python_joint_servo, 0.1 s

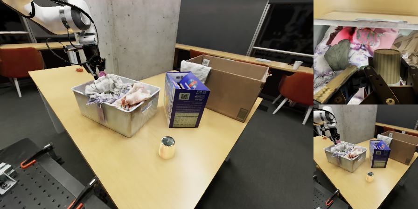R joints 17 47 11 -67 -18 109 114, 703 266 194, 3 -16 -99, 99 12 1, 41. Camera 255 -383 475, 74 43 -52, 54 -84 7
arm.servo_j([0.290, 0.827, 0.191, -1.162, -0.320, 1.909, 1.992])
arm.gripper.move(0.041)

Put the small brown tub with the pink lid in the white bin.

arm.servo_j([0.288, 0.823, 0.193, -1.164, -0.318, 1.891, 1.989])
arm.gripper.move(0.001)
